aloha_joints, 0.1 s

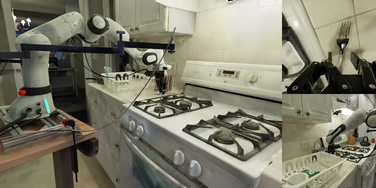R joints -2 59 -21 -71 20 136 8, 758 -230 20, 14 -9 -99, 53 85 -1, 42. Camera -278 -930 323, 73 64 -25, 66 -75 1
[-0.029, 1.028, -0.369, -1.233, 0.347, 2.380, 0.136, 0.49]

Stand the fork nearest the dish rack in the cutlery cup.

[-0.040, 1.060, -0.364, -1.187, 0.351, 2.369, 0.145, 0.50]
